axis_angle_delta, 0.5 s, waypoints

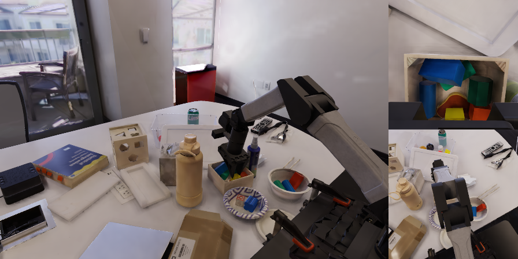R 481 -102 60, 20 -5 -98, -24 -97 0, 26. Camera 35 516 625, 66 -60 -45, -66 -75 2

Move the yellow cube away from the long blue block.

position: -0.2 0.5 -0.4; rotation: 0.29 0.86 0.42 1.2; gripper: 2.0
